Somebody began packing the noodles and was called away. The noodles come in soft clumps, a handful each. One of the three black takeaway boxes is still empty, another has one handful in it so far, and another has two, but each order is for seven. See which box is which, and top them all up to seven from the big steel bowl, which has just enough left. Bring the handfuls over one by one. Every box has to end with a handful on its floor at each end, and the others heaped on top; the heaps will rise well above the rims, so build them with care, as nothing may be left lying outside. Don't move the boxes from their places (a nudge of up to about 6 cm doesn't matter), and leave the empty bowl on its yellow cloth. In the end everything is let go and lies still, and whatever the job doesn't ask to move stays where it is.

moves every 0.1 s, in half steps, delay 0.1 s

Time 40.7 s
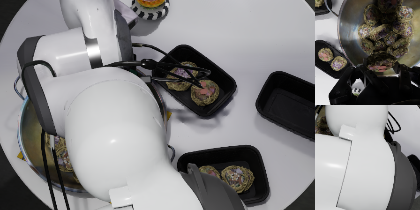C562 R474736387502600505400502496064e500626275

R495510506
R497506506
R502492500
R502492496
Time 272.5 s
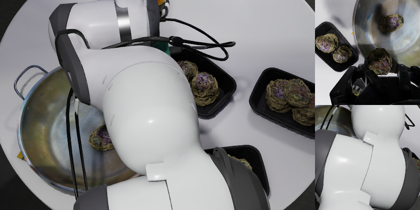C562 R485738399499600500402499482059e506637286

R556504527500510500490
R548504527502510500490
R548502527502514500490
R546504524502512500490
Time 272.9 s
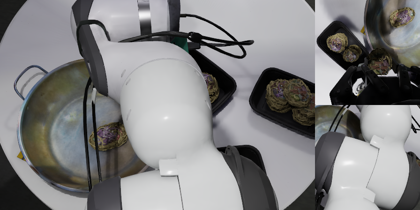C562 R496739404500600501400500490059e509641289

R548508525500512500490
R548506529502516500490
R555512531502516500490
R553522529500514500490
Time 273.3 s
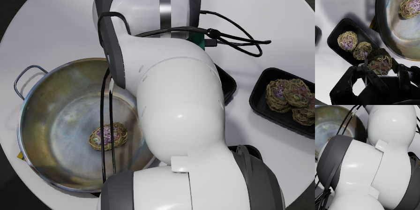C562 R507740410500600502400500501059e512646292

R540532522500512500490
R526536521500510500490
R521538512502506500490
R517538512
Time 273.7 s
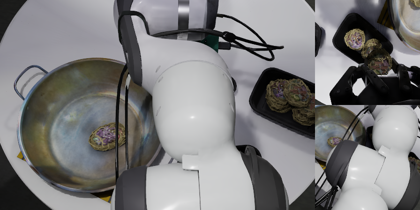C562 R515747414500600502400499509059e515654295

R507538507
R504536504
R504522504
R502516504
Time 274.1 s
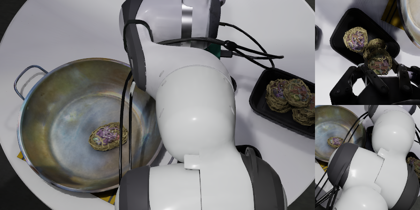C562 R517755415500600502400499509059e516658297

R502514502
R500518502
R500514502
R500510502
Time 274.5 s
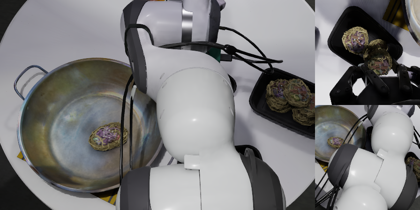C562 R517758415500600502400499509059e516660297

R500510502
R500516502
R500516504
R500508504
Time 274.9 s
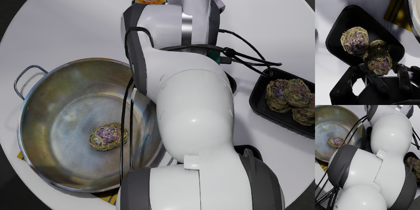C562 R517761415500600502400499509060e516662298

hold
hold
hold
hold
R500498500500502500514
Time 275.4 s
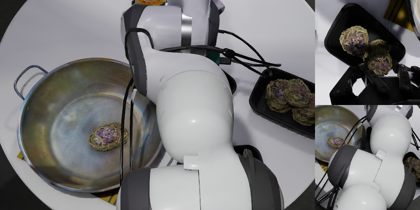C562 R517762415500600503400499509060e516662298

R500498500500502500513
R500498500500500500513
R500500498500500500507
R500482498
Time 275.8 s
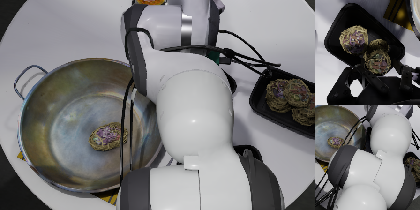C562 R517761416500600503400499509073e516662298

R500462498
R498434496
R495426491
R473430471498516500500
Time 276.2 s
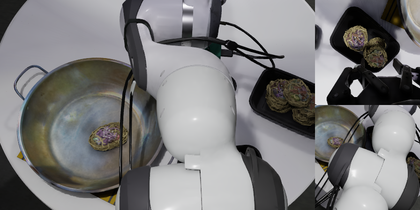C562 R517752415499600503400499510073e516656296

R454436451498530500500
R443462440498532498500
R449484443500532498500
R471506463500522500500
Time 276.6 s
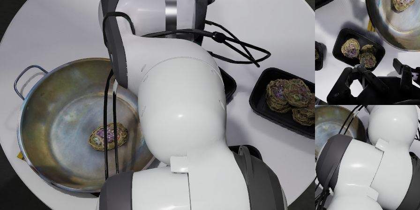C562 R507740406500600502404499529073e512642289

R469504465500524500500
R462494458500534500500
R467496467500520500500
R469498467500520500500
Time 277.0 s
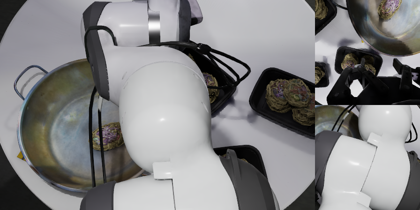C562 R499740398500600501412499547073e508635284

R473500465500532500500
R456496454500532500500
R448494453500530498500
R466498461500528500500
